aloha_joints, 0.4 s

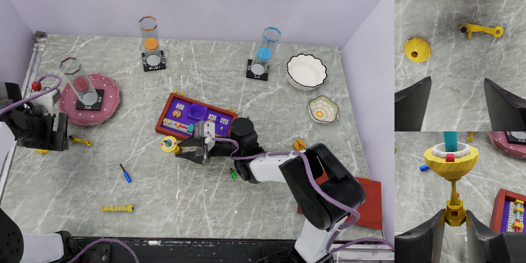R joints 31 112 42 57 -58 -16, 287 28 80, 1 99 -12, 100 0 8, 26. L joints 19 88 62 -46 10 22, 294 384 87, 35 -7 -93, -10 -99 3, 69. Camera 11 12 851, 40 -4 -92, 1 -100 5
[0.325, 1.537, 1.079, -0.798, 0.175, 0.385, 0.78, 0.546, 1.960, 0.725, 0.991, -1.007, -0.288, 0.29]

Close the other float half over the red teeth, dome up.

[0.452, 1.684, 1.168, -0.727, 0.077, 0.234, 0.79, 0.546, 1.960, 0.725, 0.991, -1.007, -0.288, 0.12]
